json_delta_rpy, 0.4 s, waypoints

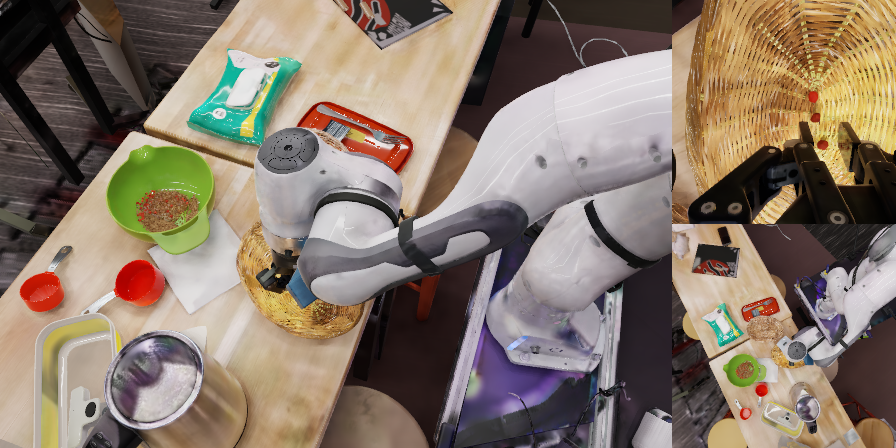R 401 148 36, 2 3 -100, 55 83 3, 26. Camera 215 482 848, 17 -49 -86, -95 -33 -1

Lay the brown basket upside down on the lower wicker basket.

{"arm": {"position": {"x": 23.4, "y": -67.4, "z": 82.4}, "rotation": {"roll": 6.3, "pitch": -19.6, "yaw": 14.6}}}
